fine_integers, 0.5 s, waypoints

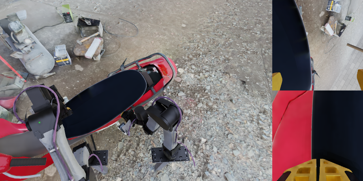R 242 43 616, 43 79 -43, 24 36 90, 0. L 188 300 931, 70 21 -68, 57 41 71, 89. Camera -171 -18 1530, 55 -4 -83, -5 -100 1
24169,4311,61559,6533,23798,15194,0,18804,30015,93108,12328,21412,7838,8907

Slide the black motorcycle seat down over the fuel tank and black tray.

23198,2198,63789,6354,23681,15095,2207,18792,30010,93086,12336,21420,7829,9030
